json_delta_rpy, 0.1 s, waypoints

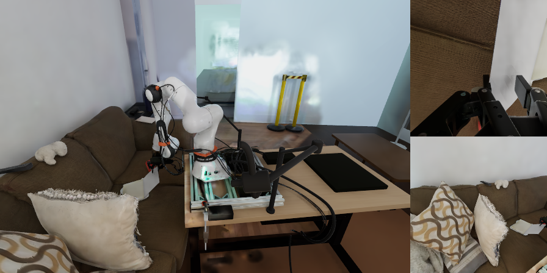R 344 -319 115, 23 -7 -97, 95 24 20, 35. Camera 77 950 992, -8 -90 -43, -100 9 0

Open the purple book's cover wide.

{"arm": {"position": {"x": -13.1, "y": 8.9, "z": 40.0}, "rotation": {"roll": 0.5, "pitch": 3.0, "yaw": 1.5}, "grip": 0.39}}
